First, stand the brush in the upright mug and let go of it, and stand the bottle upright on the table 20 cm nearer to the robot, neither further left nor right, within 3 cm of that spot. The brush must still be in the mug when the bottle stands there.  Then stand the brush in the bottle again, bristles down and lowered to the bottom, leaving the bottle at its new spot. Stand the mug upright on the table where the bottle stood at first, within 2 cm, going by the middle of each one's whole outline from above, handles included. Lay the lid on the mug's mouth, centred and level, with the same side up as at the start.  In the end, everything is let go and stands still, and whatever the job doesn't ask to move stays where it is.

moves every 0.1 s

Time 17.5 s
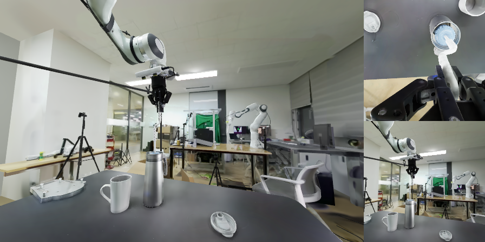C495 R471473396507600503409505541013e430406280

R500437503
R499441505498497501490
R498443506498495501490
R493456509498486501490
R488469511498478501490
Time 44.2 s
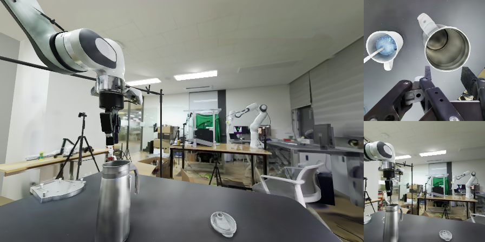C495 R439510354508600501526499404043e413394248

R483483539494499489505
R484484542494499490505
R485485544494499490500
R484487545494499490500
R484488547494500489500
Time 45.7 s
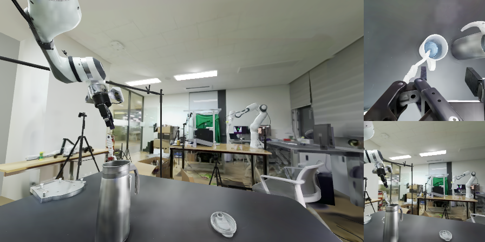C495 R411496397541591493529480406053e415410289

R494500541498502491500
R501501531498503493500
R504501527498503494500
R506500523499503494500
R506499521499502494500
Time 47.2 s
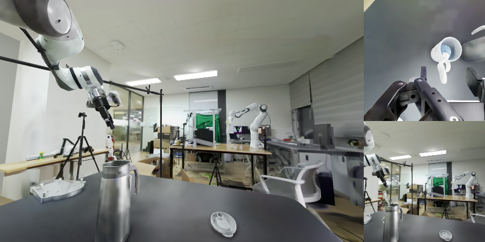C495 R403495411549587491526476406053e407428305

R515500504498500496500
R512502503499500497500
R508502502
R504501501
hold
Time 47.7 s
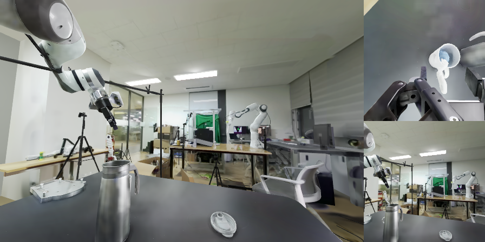C495 R407496412551585490525474407053e407430306

hold
hold
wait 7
R491509493500500497500
R484518487500500494500
R481530482501500492494
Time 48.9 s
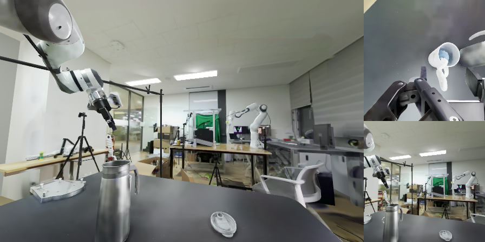C495 R404498411553584489525472407052e406430306

R483538479502501490494
R488539481503501490500
R496529487503501493500
R506523492503501496500
R514518497504501498500
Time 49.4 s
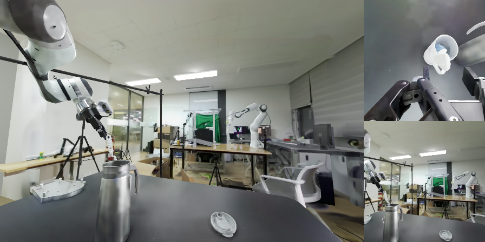C495 R399509405560579488523469408047e403430306

R517516499504501499500
R517515499504501499500
R513511498504501500500
R510508498504501500500
R509507498504501500500
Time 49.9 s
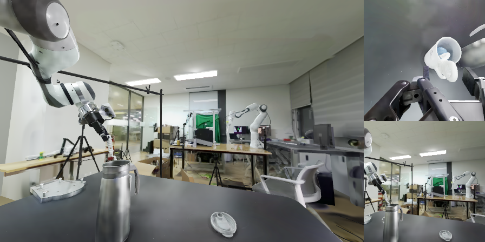C495 R403514405560579489523469408047e405430306

R509507498504501500500
R510508498504501499500
R508506498504501499500
R507505498503501500500
R506504499503501500500
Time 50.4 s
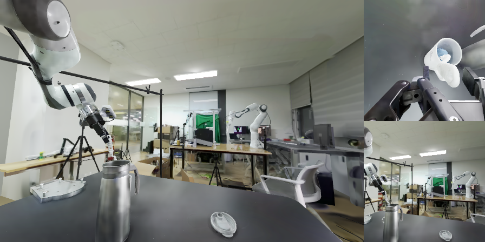C495 R405516404561579488523469408047e405429306

R505503499504501500500
R505502500504501500500
R504502500504501500500
R504501500504501500500
R504501500504501500460
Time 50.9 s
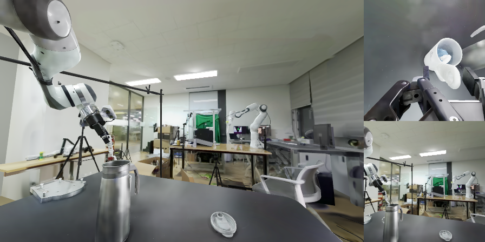C495 R405517405561579489523469408045e406429305

R504501499504501500460
R504500499503501500460
R503500498502500500466
R501499499501500500475
R500500499500500500484
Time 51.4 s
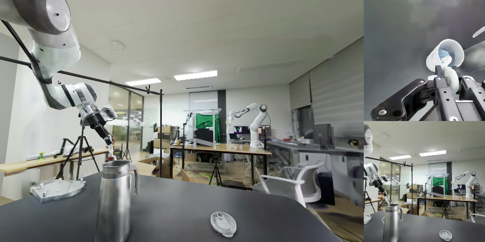C495 R407517404561579491522472406013e407427304

R499500500500500500487
R499500501500500500487
R499500501499500500487
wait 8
R502498499500500501490
R506495497501500503490
R509493495502500505490
R511491493503500506490
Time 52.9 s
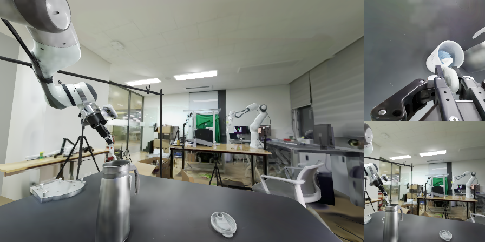C495 R408516405560579491522474406013e408426303

R515487488505500509490
R516484482505499511490
R519480476506499513490
R521477472506499514490
R522477470507499515490
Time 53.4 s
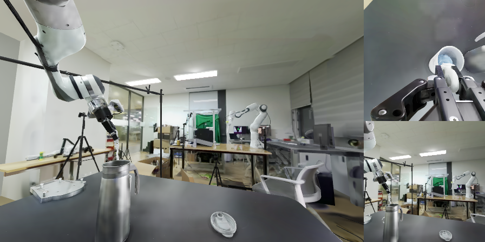C495 R415509403551586497523483404013e414417296

R522477468507498514490
R522478467508498514490
R521479467508499514490
R521476467508499514490
R521474467508499514490
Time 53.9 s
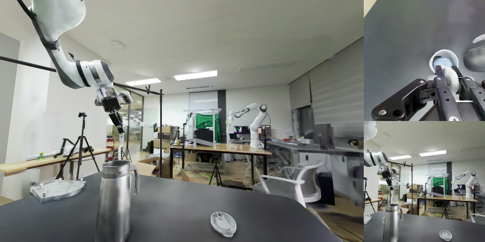C495 R425501397537593505526495403013e419405281

R515466472507499511490
R509460477506499509490
R499455484504499506490
R493453490503499504490
R492448491502499503490
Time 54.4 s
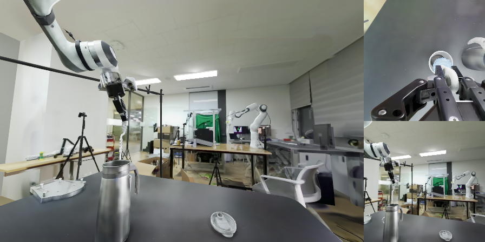C495 R429485393530595511526503403013e418399269

R492442493
R494431493
R496424493
R499426485
R502432478
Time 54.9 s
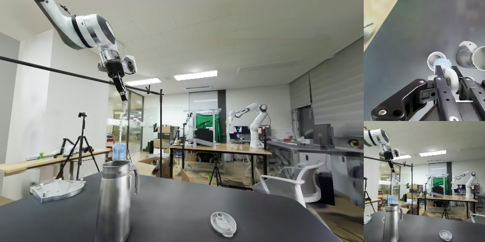C495 R429459390530595511526503403013e416397262

R506450468
R510464461
R512476457
R514487452
R514497447
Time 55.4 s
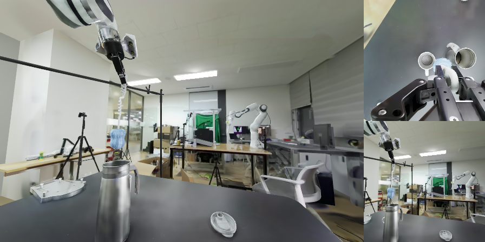C495 R434445379529595511526503404013e413395252

R514502446
R510505456
R508506461
R506507466
R506507470
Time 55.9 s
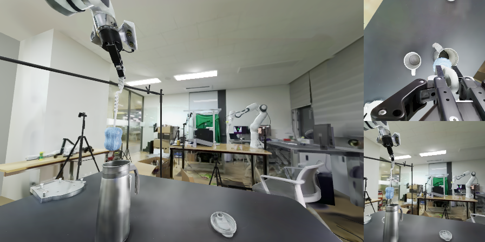C495 R438445365529595509526501403013e410394240

R506507474
R505506479
R503506483502499501490
R502506486502499501490
R502506488503499502490
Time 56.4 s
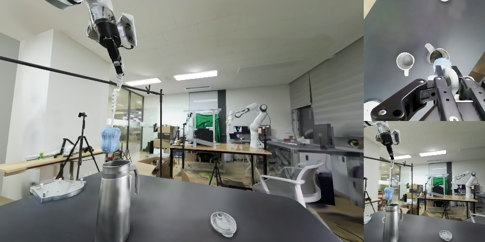C495 R440445358530595508526500403013e408394234

R502505490503499502490
R502505491503499502490
R501505491503499502490
R500505494503499502490
R499505496503499502490
